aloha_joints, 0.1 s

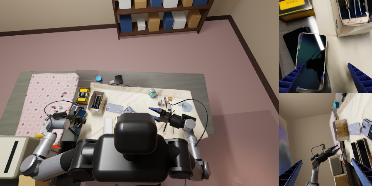R joints 11 -33 -3 -112 -116 61 -79, 301 -113 230, 46 88 -12, -17 -4 -98, 103. L joints 22 68 6 -106 71 48 103, 301 446 78, 43 -13 -89, -28 -96 1, 93. Camera -27 -39 1243, 43 0 -90, 0 -100 0
[0.376, 1.189, 0.112, -1.857, 1.247, 0.835, 1.790, 0.90, 0.196, -0.575, -0.056, -1.957, -2.029, 1.071, -1.385, 1.00]

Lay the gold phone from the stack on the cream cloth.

[0.352, 1.194, 0.123, -1.776, 1.329, 0.835, 1.915, 0.90, 0.196, -0.575, -0.056, -1.957, -2.029, 1.071, -1.385, 1.00]
